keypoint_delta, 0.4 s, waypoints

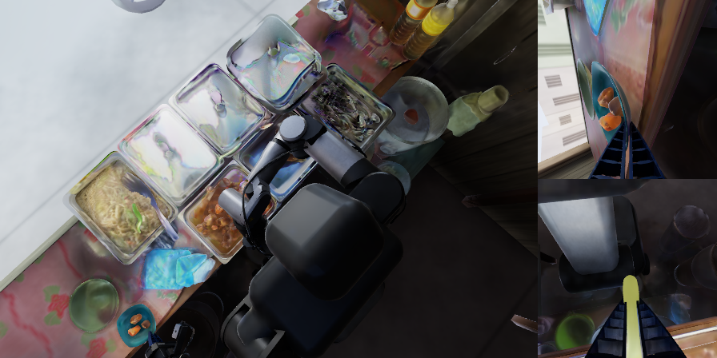R -16 972 -71, 25 86 -43, -78 -8 -62, 11. L -432 1026 -400, -70 55 45, 46 84 -29, 3. Camera 1049, 0 98 17, 100 0 0

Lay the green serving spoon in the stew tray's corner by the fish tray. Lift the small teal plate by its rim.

R501501498492498493509500507 L499500499498496502502503499
